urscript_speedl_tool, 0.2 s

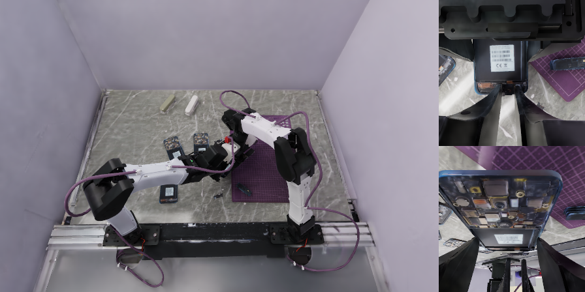R 57 892 461, -12 98 -14, 73 -1 -69, 71. L 29 866 418, 49 72 50, 71 1 -70, 18. Camera 954, 2 85 52, 100 -3 0

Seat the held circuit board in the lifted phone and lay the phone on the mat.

speedl(in_tool([0.004, 0.000, -0.001, -0.02, 0.04, 0.00]), a=5) # right
rq_move(165) # right
speedl(in_tool([-0.003, 0.002, 0.002, 0.00, -0.02, 0.01]), a=5) # left
rq_move(201) # left
